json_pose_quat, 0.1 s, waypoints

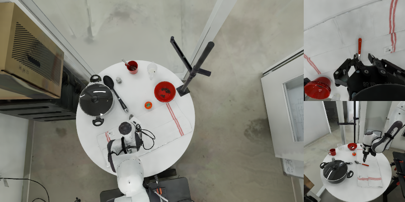R 553 7 98, 0 1 -100, 6 100 0, 45. Camera 470 -126 1424, 20 -3 -98, -16 -99 0
{"arm": {"position": [0.553, 0.007, 0.098], "rotation": [0.002, -0.032, -0.999, -0.003], "gripper": 0.045}}

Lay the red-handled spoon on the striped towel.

{"arm": {"position": [0.564, 0.000, 0.091], "rotation": [-0.003, -0.024, -1.000, 0.001]}}
